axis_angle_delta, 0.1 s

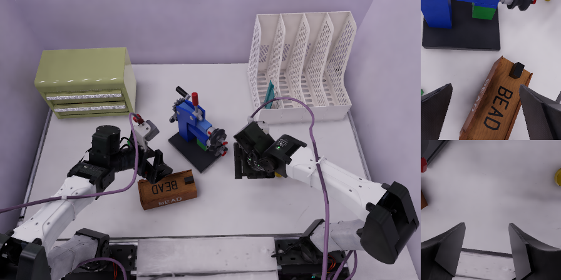R 209 -129 115, 41 11 -91, 4 -99 -10, 59. L 247 128 135, 45 -76 -48, -75 -61 25, 86. Camera -165 16 952, 51 -4 -86, -4 -100 2

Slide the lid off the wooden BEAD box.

right position: -0.1 6.9 1.5; rotation: 0.08 -0.93 -0.36 18.8; gripper: 6.0
left position: -3.4 -0.8 -0.2; rotation: 0.01 -0.75 -0.66 25.6; gripper: 8.6
